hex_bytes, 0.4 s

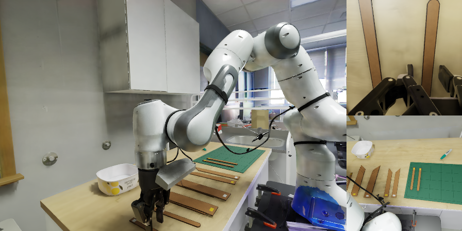R -66 337 457, 2 100 -1, -58 0 -82, 39. Camera 362, 0 7 100, 100 4 0

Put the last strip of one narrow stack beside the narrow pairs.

7FF7FD7FE80080080089A
